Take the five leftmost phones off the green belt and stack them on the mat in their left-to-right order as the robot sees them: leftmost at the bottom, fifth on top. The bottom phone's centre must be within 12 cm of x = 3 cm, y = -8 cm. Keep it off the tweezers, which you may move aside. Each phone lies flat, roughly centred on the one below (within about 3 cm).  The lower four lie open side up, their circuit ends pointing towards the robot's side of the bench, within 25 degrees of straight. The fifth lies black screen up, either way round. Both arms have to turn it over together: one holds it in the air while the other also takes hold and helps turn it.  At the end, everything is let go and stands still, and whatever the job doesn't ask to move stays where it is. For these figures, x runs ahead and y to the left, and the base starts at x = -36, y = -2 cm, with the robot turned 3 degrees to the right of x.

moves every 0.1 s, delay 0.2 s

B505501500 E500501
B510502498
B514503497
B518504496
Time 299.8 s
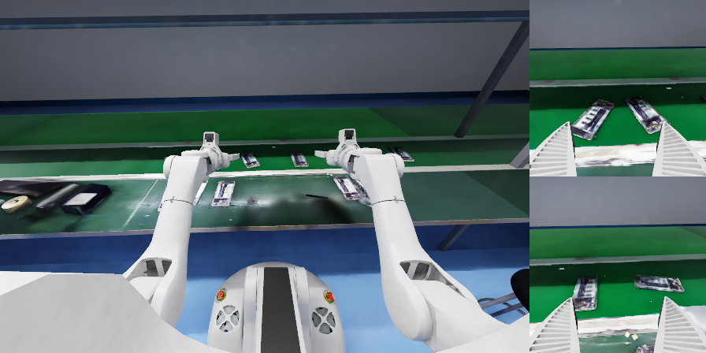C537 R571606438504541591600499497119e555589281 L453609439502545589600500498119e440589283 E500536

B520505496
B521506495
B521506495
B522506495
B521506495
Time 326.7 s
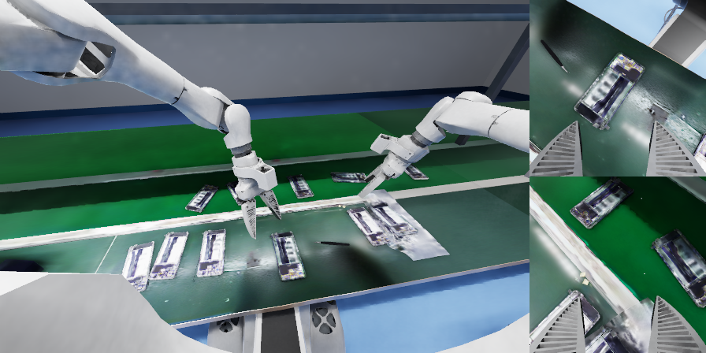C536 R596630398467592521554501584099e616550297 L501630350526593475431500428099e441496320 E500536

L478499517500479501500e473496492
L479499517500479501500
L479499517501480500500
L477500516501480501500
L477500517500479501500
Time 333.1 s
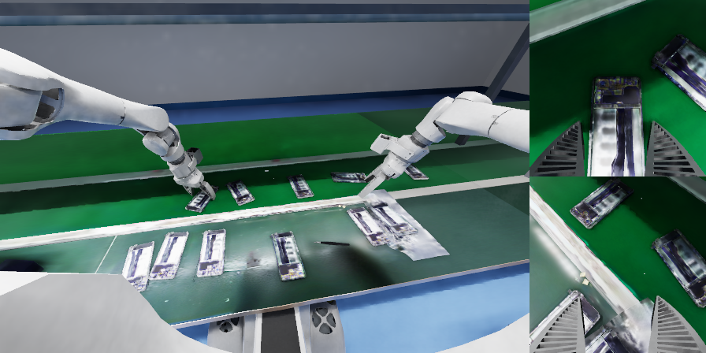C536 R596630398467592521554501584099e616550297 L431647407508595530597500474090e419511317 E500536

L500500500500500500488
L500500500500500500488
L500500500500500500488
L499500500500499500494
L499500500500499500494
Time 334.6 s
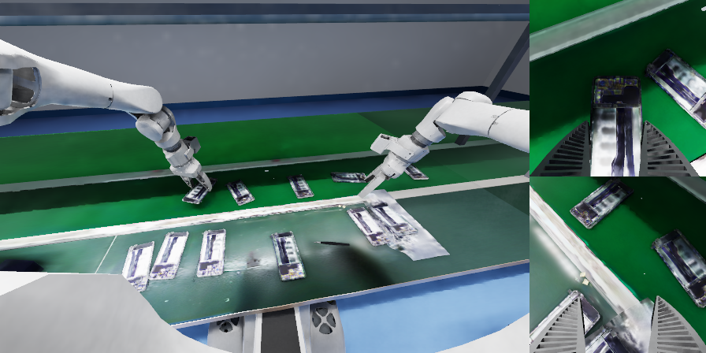C536 R596630398467592521554501584099e616550297 L431635406508595529597500474073e416505314 E500536

L500498501
L500498501
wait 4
L501499499500502500500
L503497498500504500500
L508497494500508500500
L511498491500511500500
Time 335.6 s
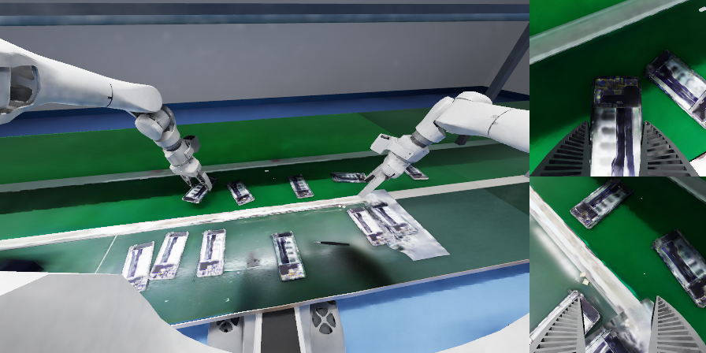C536 R596630398467592521554501584099e616550297 L432634406508595530596500472073e415504314 E500536

L516497489500514499500
L519496488500517499500
L521496487500519499500
L522496488501519499500
L522496488501519499500
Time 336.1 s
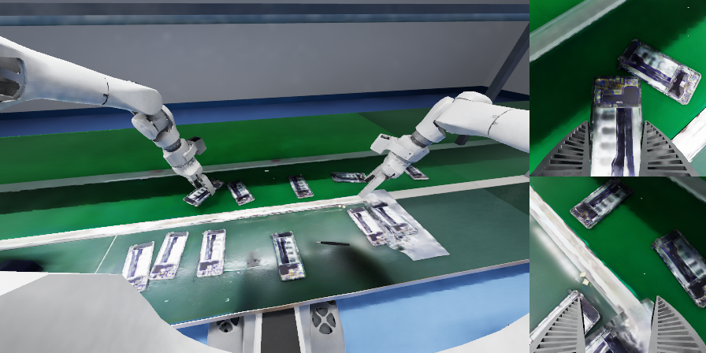C536 R596630398467592521554501584099e616550297 L438633400515596526586500449073e414501312 E500536

L522496487500519499500
L522497486500519499500e496499497
L523497486501520499500e496500497
L523501483500519499500
L522499484500519499500
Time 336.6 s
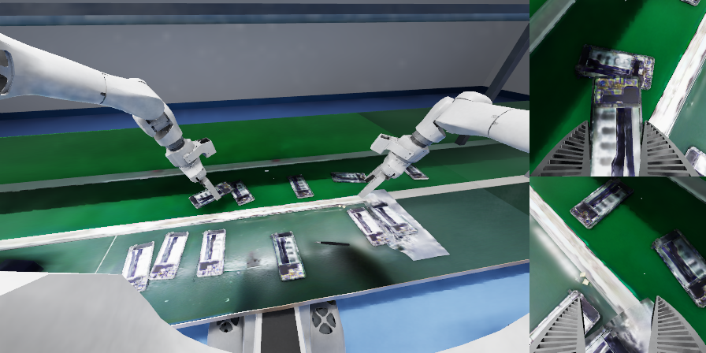C536 R596630398467592521554501584099e616550297 L449631393523595519563501423073e413498310 E500536

L523498486500520499500
L523498486500520499500
L524499485500520499500
L523499484500520499500
L523500483500520500500
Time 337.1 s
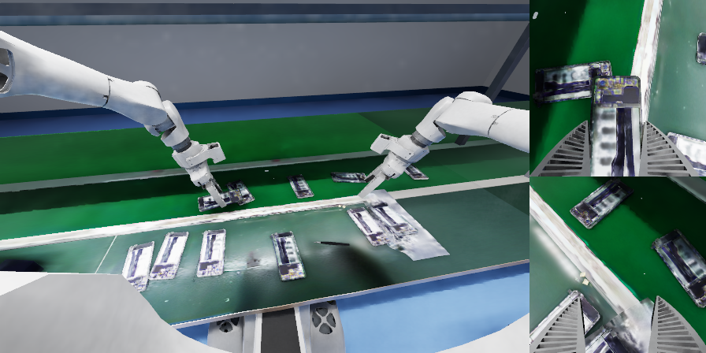C536 R596630398467592521554501584099e616550297 L459631385529595510533500406073e414498311 E500536

L523500483500520500500
L523500483499520499500e504505505
L523500483499520499500e504507505
L521504481499519499500
L522503481499519500500
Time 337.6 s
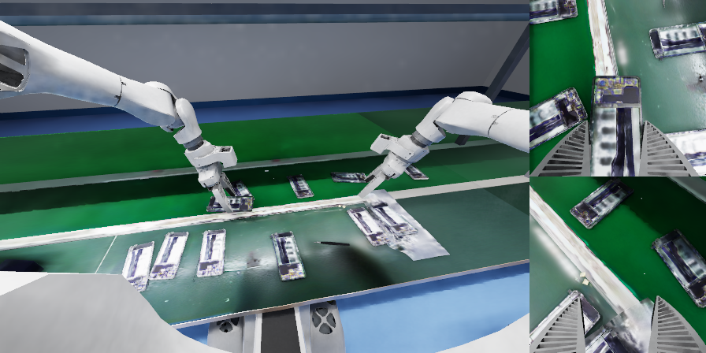C536 R596630398467592521554501584099e616550297 L470630377530595500498500400073e417498313 E500536

L523502482499520500500
L523502482500520499500
L522502481500520499500
L523502481499520500500
L523503481499520500500
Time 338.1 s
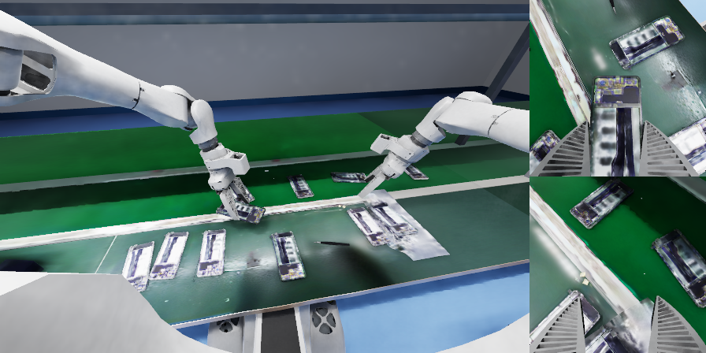C536 R596630398467592521554501584099e616550297 L481631368529595489464500407073e423499316 E500536

L523503480499521500500
L523503480499521500500
L523504480499520500500
L522505479499520500500
L523504479499520499500
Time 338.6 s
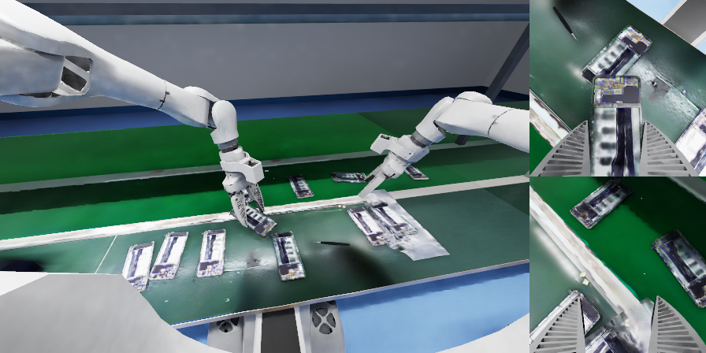C536 R596630398467592521554501584099e616550297 L492631359523595480434500425073e432501320 E500536

L524504479499520499500
L523505479499521500500
L524507478499521500500
L525507477499520500500
L526509475499520500500
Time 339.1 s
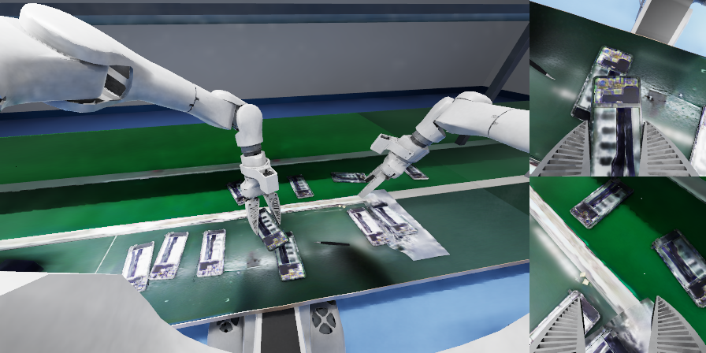C536 R596630398467592521554501584099e616550297 L503632350515595473412500453073e444504323 E500536

L528511475499520500500e539508501
L524513477499514500500e536506500
L522512481499509500500
L514511487499504500500
L509513491
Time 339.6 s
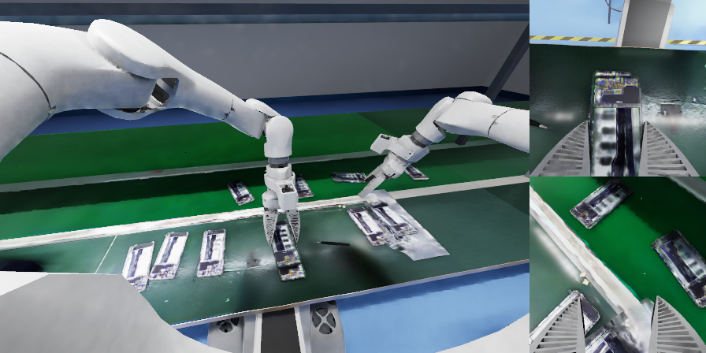C536 R596630398467592521554501584099e616550297 L515637340506595470402500480073e459508324 E500536

L503513496
L500512498
L499509498e508502499
L499507498e509500499
L503500498499501499528
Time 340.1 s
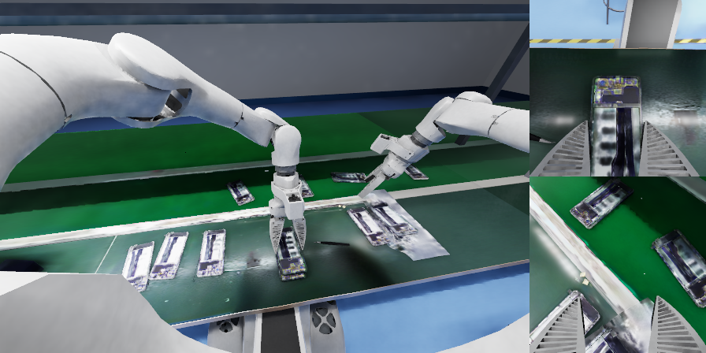C536 R596630398467592521554501584099e616550297 L518643337505595470402500483073e463511324 E500536

L502499498499500499528
L501500497499500500517
L501500497
L501500497
L501500497
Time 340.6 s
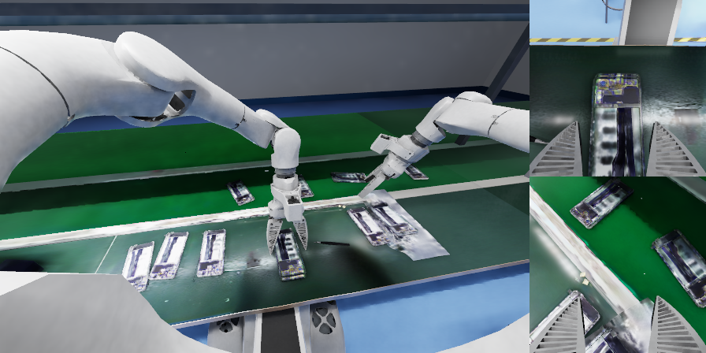C536 R596630398467592521554501584099e616550297 L518644337505595470401500483099e465512323 E500536

L500500498
L500496498
L500492499
L500483500
L501475501
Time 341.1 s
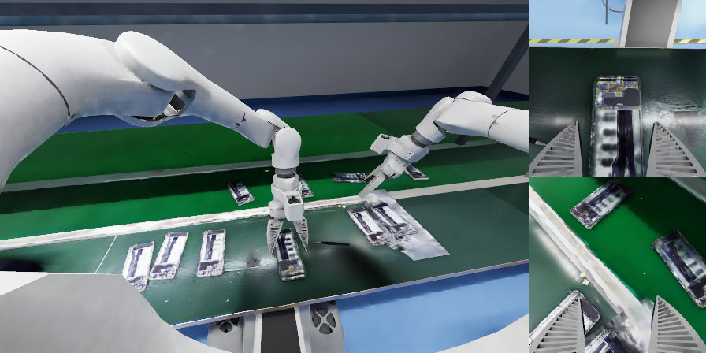C536 R596630398467592521554501584099e616550297 L518643337505595469401499483099e465511323 E500536

L500472503
L500474504
L500484503
L500494503e503492498
L500498502e504495498
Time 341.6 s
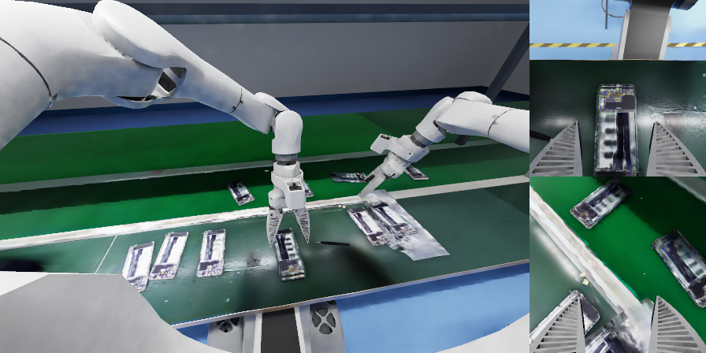C536 R596630398467592521554501584099e616550297 L518632336505595469401499483099e463504322 E500536

L502498502
L502499501
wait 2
L498497504502499500500
L496495508503499500500
L487495520506497502500
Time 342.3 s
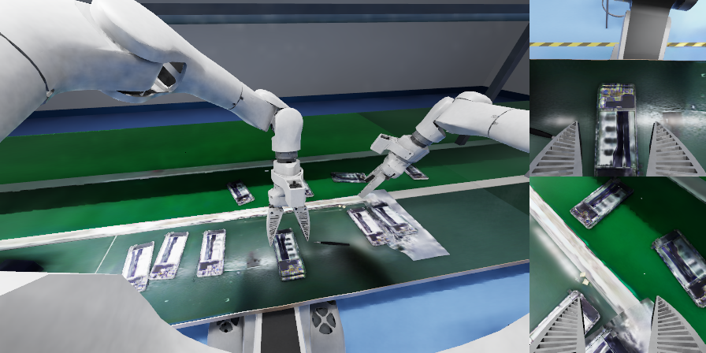C536 R596630398467592521554501584099e616550297 L518631337505595469401500483099e463502321 E500536

L480497529509496503500
L478498534510495503500
L478498535510495503500
L478499534510495503500
L479500533510495503500
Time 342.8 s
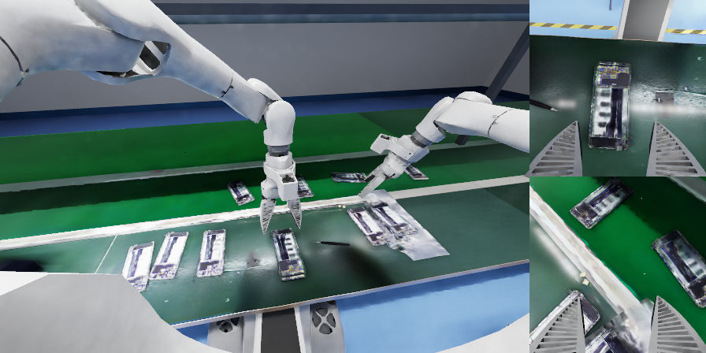C536 R596630398467592521554501584099e616550297 L512629348504598481403500477099e460496320 E500536

L478500534510496503500
L478500535510496503500
L485500522507497502500
L485501522507497503500
L480501530508496504500
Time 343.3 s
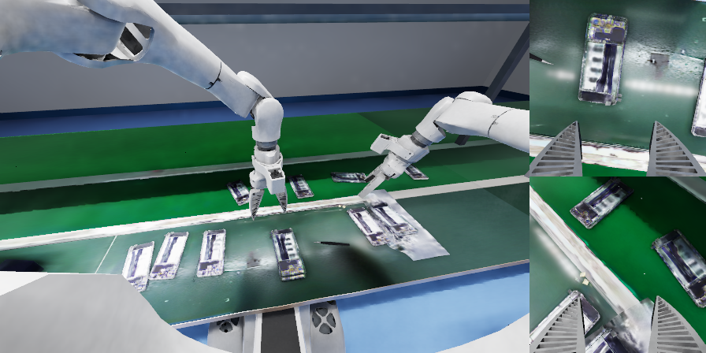C536 R596630398467592521554501584099e616550297 L503629363502600497405501470099e457492319 E500536

L478501534509495504500
L486501522506497503500
L486501521506498503500
L481502529508497504500e495502502
L482501528508496503500e495503502
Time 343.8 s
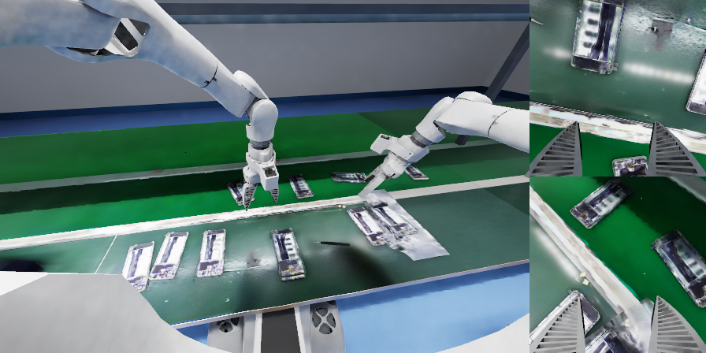C536 R596630398467592521554501584099e616550297 L496630374497600508407500464099e457491318 E500536

L482504526507496503500
L479504529508496504500
L480504529508496504500
L482503527507497504500
L484503524506498504500
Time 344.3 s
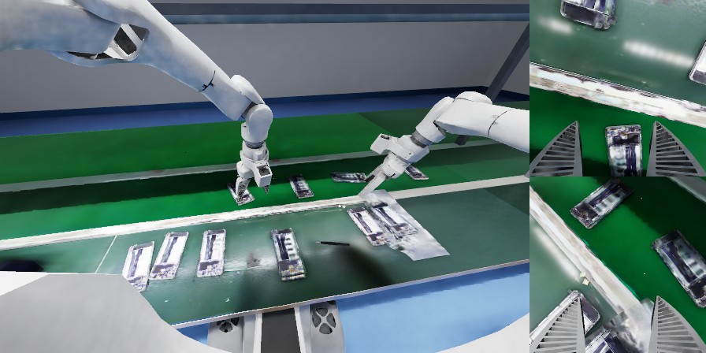C536 R596630398467592521554501584099e616550297 L487631388491597521409501458099e456492319 E500536

L486504521505498503500
L487504519504498502500
L488504518504498502500
L489503515504498503500
L490503513503499503500
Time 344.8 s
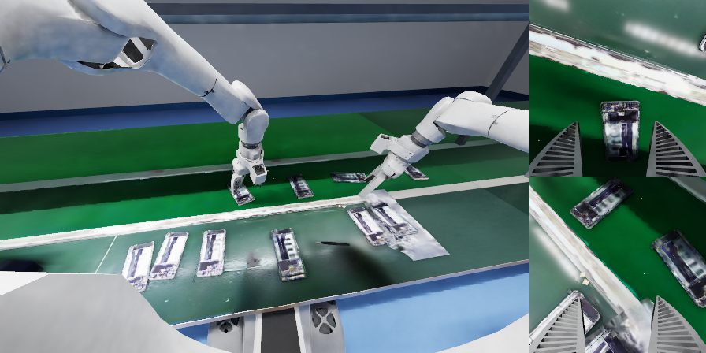C536 R596630398467592521554501584099e616550297 L481632399486595528411501454099e458495320 E500536

L490503513503499502500e497509503
L490504512502499502500e497509503
L490504511502498502500
L491504511
L493503507
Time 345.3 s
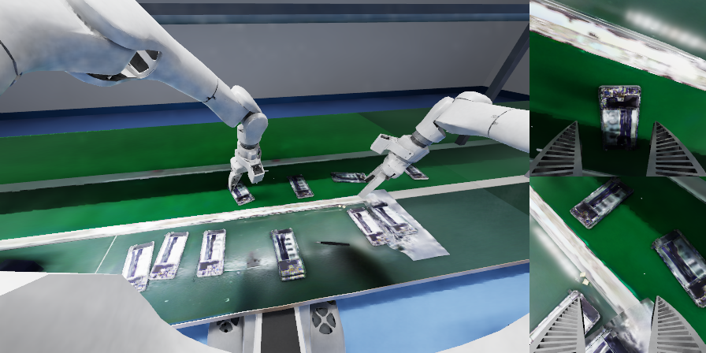C536 R596630398467592521554501584099e616550297 L477633405483593532413501451099e458498321 E500536

L494503505501500501500
L494503506
L494503507
L495503505
L496504504
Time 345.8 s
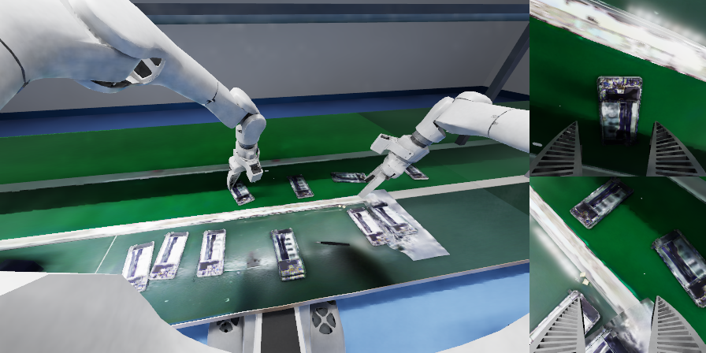C536 R596630398467592521554501584099e616550297 L475634409482592534413501450099e459501322 E500536

L495505505
L495506505
L496505503
L498503501
L498502500
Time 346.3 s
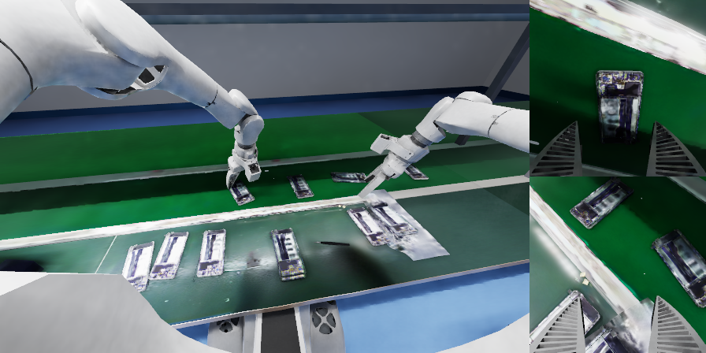C536 R596630398467592521554501584099e616550297 L474635411482592534413501450099e459503322 E500536

L498501500
L498501500
hold
hold
hold
hold
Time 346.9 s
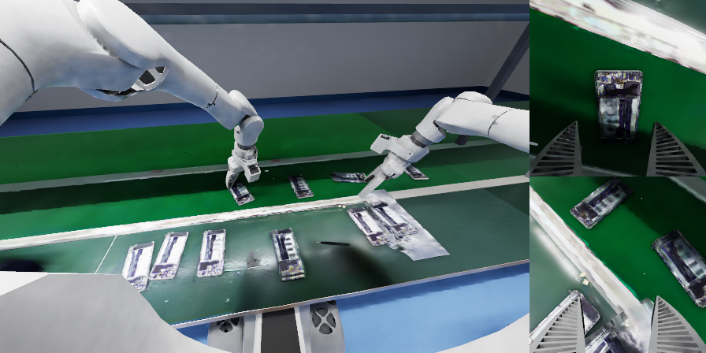C536 R596630398467592521554501584100e616550297 L473636411481592534413500451099e459504323 E500536

L496503504501499501500
L493505508
L492512510
L493520509500499500500
L496522504
L499519500
L501514499
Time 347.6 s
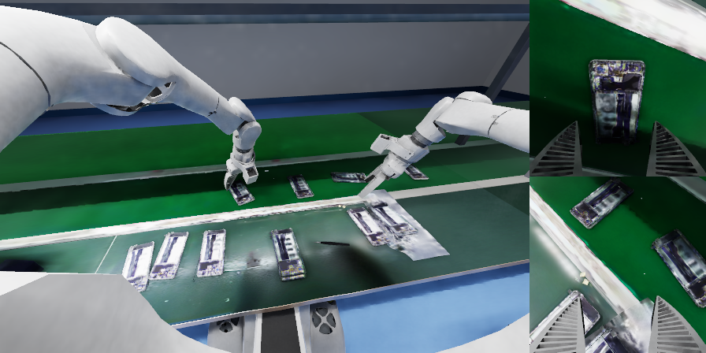C536 R596630398467592521554501584100e616550297 L470641415480592535414500449099e460510324 E500536

L501511499
L500508499
L500506500
L500502501500500500494
L500501500499500500494
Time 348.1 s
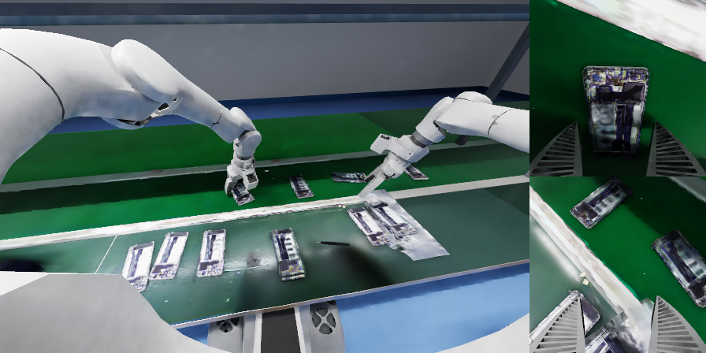C536 R596630398467592521554501584100e616550297 L470647415480592534414500449099e462515324 E500536

L500500500499500500488
L501500499500500500488
L502500499500500499488
L500500499500500500488
L499500499500500500488
